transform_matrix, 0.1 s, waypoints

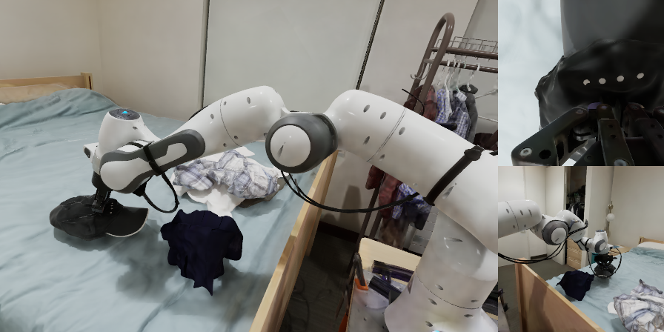R 873 68 184, 36 3 -93, -57 80 -19, 10. Camera 219 529 695, 35 -84 -41, -90 -43 11
matrix: -0.743 -0.566 0.359 0.873 -0.595 0.803 0.034 0.068 -0.307 -0.188 -0.933 0.184; gripper: 0.010

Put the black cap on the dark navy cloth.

matrix: -0.751 -0.578 0.320 0.855 -0.602 0.798 0.031 0.070 -0.273 -0.169 -0.947 0.256; gripper: 0.000
